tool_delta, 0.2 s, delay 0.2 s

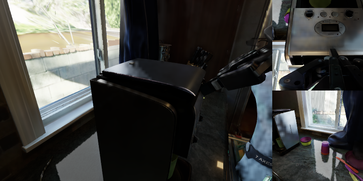R 139 108 263, -64 68 36, -50 -1 -87, 0. Camera 446, 0 39 92, 100 0 0

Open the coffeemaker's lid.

R482499489500500499501
